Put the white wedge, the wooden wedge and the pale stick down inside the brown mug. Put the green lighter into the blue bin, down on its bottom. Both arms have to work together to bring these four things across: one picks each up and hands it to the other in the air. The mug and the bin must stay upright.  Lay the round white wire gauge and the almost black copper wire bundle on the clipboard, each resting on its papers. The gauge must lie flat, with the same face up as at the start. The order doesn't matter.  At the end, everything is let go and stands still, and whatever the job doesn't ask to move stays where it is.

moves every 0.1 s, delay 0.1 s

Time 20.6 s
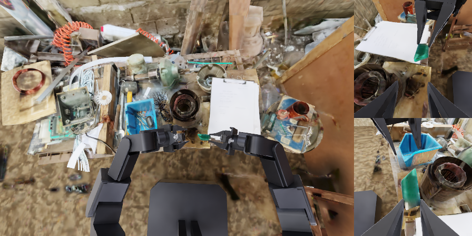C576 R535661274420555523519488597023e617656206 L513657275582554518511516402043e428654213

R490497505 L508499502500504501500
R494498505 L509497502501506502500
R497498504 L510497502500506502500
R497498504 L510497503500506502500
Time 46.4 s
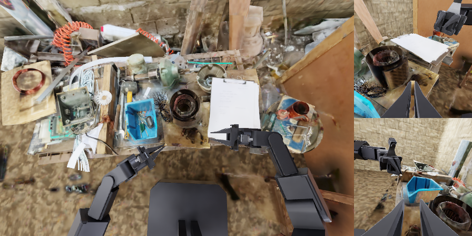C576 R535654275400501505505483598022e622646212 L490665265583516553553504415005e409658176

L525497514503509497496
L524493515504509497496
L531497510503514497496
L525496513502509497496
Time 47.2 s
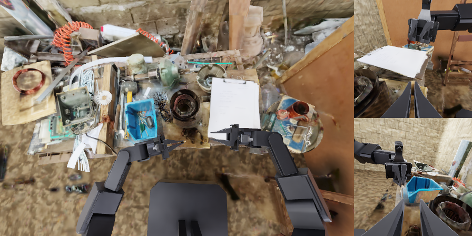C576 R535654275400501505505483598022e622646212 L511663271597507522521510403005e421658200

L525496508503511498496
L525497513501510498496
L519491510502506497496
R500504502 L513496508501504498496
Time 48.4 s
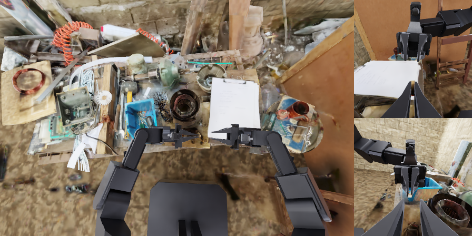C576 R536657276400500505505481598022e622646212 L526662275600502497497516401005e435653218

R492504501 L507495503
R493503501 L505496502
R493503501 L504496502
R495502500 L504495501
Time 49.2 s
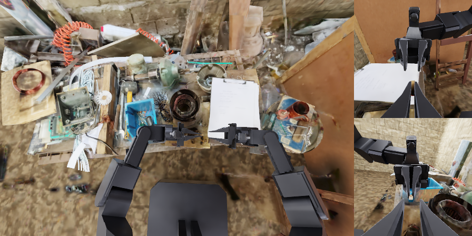C576 R534658276400499504504482598022e620646213 L528661276600501495495517402005e436652221

hold
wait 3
R495503500
R492505501
R490505500
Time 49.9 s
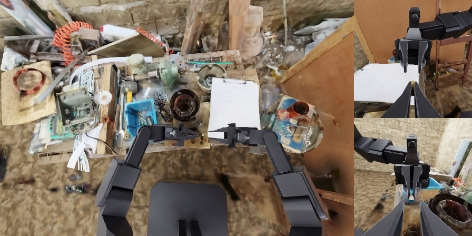C576 R533659277400500504504482598022e620646214 L528661276600501495495517402005e437652221

R494504500
R496504500
R496505500
R493506499
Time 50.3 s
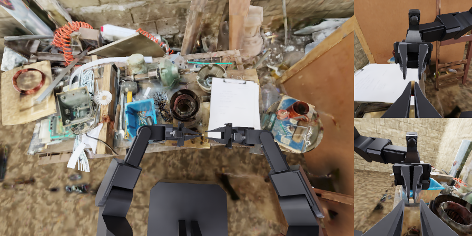C576 R531660277400499504504482598022e618647214 L528661276600501495495517402005e437652221

R493506499
R494505499
R498504499
R500503499
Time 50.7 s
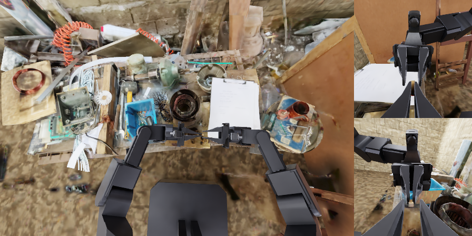C576 R528661277400499504504482598022e616648215 L528661276600501495495517402005e437652221

R500503499499501500479
R500503499499501500479
R501502499500500500493
L500500498
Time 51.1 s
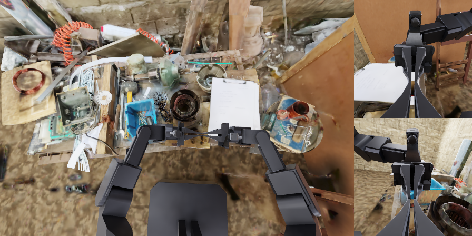C576 R528661277400500504504482598006e616648215 L528661277600501496496517402005e437652221

hold
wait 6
L500500500500499500514
L500500500500499500514
L499499500501500499511
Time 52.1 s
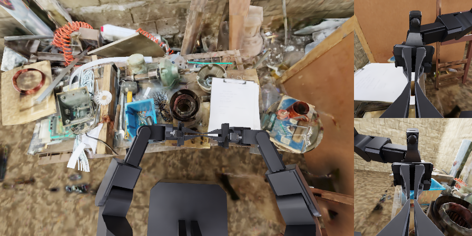C576 R528661277400499504504482598006e616648215 L528661277600501495495517402011e437652221

hold
L499502501
hold
hold
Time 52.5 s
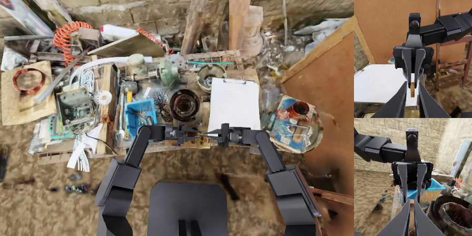C576 R528661277400499504504482598006e616648215 L528660277600500495495518402017e436652221

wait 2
R512492498 L487507501
R524483497 L474514503
R535483497499505499496 L467519500500496506500
R537484500499510497496 L466521497501493511500
R533492495497513496496 L470515486503492512500
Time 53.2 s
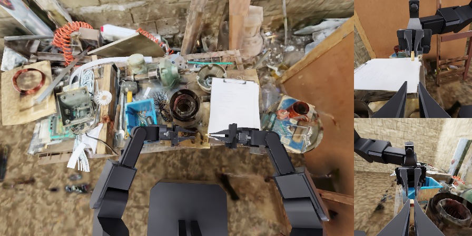C576 R537657276400501508508486599006e622647211 L520666277600505498497519402017e431651218

R530493493496516496496 L474510483505491514500
R530494491496516495496 L473506479507492514500
R529492490496515495496 L473505479507492514500
R528490491496516495496 L474505479507492514500
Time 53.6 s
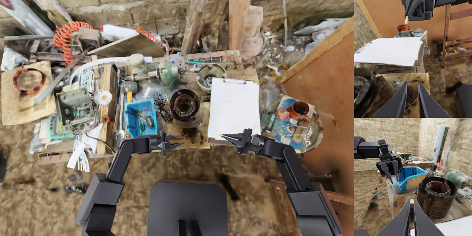C576 R549657276406509532532493595006e633648197 L508673271595527513506524403017e420654205

R527489490496516496496 L475505479506492514500
R527490488497515496496 L476506479506492514500
R527490490496515495496 L475505479507492514500
R527489491496515495496 L475506479506492514500
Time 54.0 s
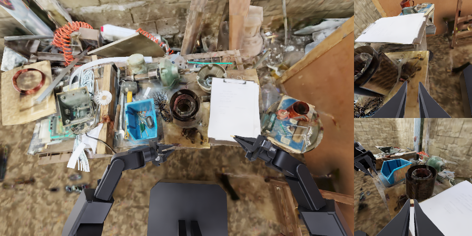C576 R561656274418520554555499583006e641647184 L497678264584545529513534407017e410653192

R527488493497515495496 L475507479506492515500
R526490494496515496496e508499477 L475507480506491515500
R525491495496515496496e506500479 L476506479506492514500
R525491497496516496496 L475507479506492515500
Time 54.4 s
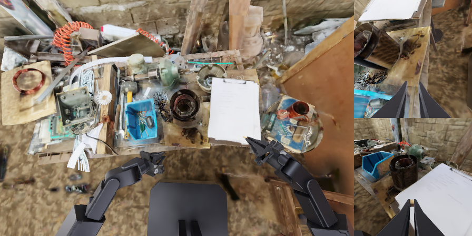C576 R573656273436531570574501567006e646646175 L486683257567560544518544412017e403651180

R526491497496516495496 L475507480505492515500
R528491499495516495496 L477508481505492515500
R529493500495515496496 L477510483506491515500
R532493504495514498496 L480511485505492513500
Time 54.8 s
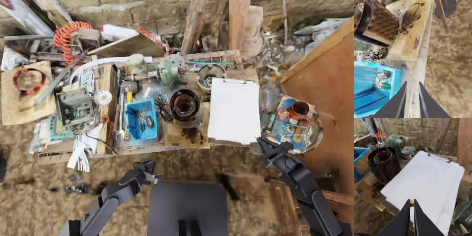C576 R584656273457542580589503546006e647646170 L475688250544569557518556419017e399648170

R536496506494514498496 L482512486504493512500e496497484
R528496506496510499496 L486507493503495509500
R528496509496510499496 L485514490504498507500
R535498513494514499496 L480521489507498508500
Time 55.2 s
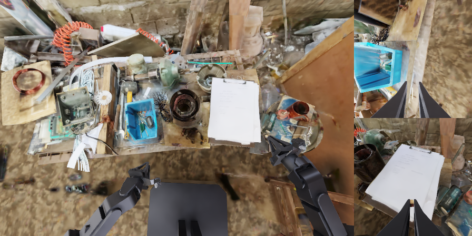C576 R595656274472550582595505530006e647645169 L467691248526569567517566426017e398647163

R531496513496511499496 L483525484502498506500
R529492516498510500496 L481527491504499505500
R532495517496512500496e497501511 L478530496507500505500
R534496518496513500496e496502513 L473540491505500505500
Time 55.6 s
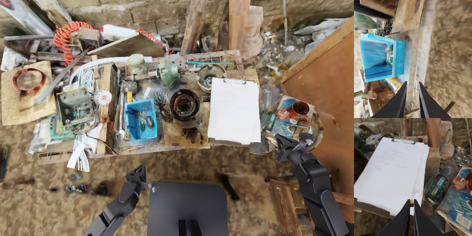C576 R606659277484559579599507515006e647644171 L460697245520561576512576436017e398647156

R531495520497512500496 L475542492505500505500
R526498518496511501496 L475542495506499506500
R528498519496512501496 L478544495506499505500
R516498514497507500496 L484534494501499503500
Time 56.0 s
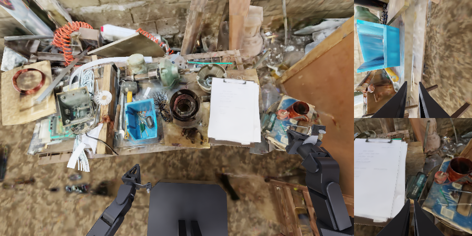C576 R619660282498565576600507497006e647644175 L452708245518551584505585447017e399649151

R515499514497507500496 L482535494501499503500
R520501515496510501496 L482532498507500504500
R525501518495511501496 L477544495506498505500
R516499514497507500496 L483536494501499504500
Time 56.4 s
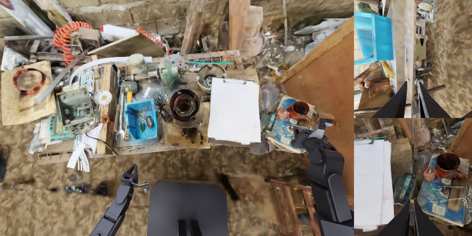C576 R627661286507571571599506484006e646643179 L446718245517542589501590457017e403653149

R516499513497507500496 L481534496502499504500
R519502514495509501496 L482530501508500504500
R524500518495511501496 L475541502506498505500
R517498514498508501496 L482533499502498504500
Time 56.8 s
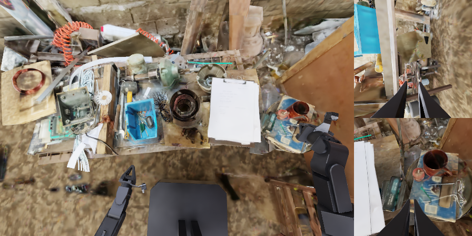C576 R636663289515576564596504472006e645641185 L440729243516534593497594466017e409659149

R518502516496509501496 L486518500499498503500
R524507519493512500496 L497504502
R520503520496511501496 L499500504
R519509519497507501496 L500499505
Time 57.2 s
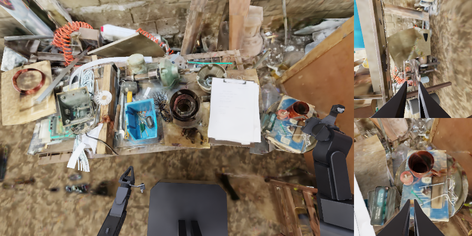C576 R645665294523580556591502459006e643639192 L436736242514534593496594466017e413663150

R520516521497505500496 L500499505
R517513520498505501496 L499499505
R513514521499503501496 L499500503
R511517523
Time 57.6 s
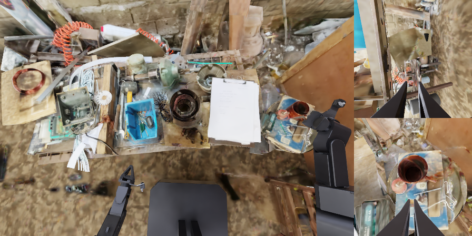C576 R652671300527582551588501453006e640638199 L436736243514534593495594467017e413663151

R509519522
R505511514
R505507511
R504504514
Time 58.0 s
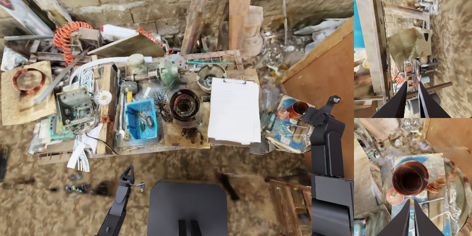C576 R657678306528582550588500452006e636637205 L436736243514534593495594467017e413663151

R501505515
R499504514
R500503511
R501501510
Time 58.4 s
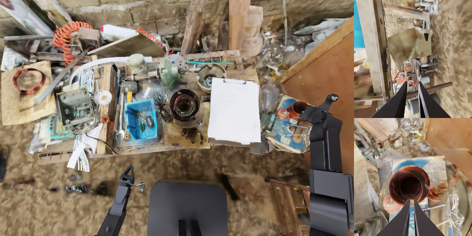C576 R659682309528582550588500452006e634635209 L436736243514534593495594467017e413663151

R500500510
R499499511
R498499511
R498498509
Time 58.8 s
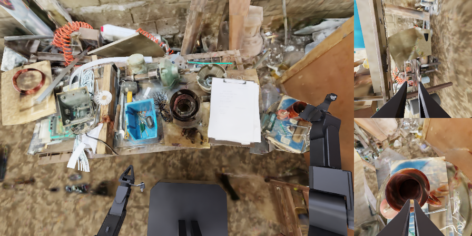C576 R660684311528582550588500452006e633634211 L436736243514534593495594467017e413663151

R497496507
R496494507
R495493508
R495493508
